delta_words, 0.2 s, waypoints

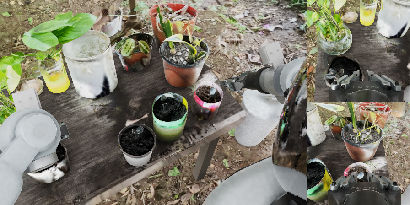R 228 648 569, -32 72 61, 89 1 46, 25. L -273 649 371, -21 85 48, 91 0 41, 17. Camera 863, 0 80 60, 100 0 0

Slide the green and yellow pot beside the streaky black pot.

R left 33 down 10 near 9 tipnear 1 cw 2 tipright 1 close 1 L right 2 up 1 away 1 tipaway 0 open 1
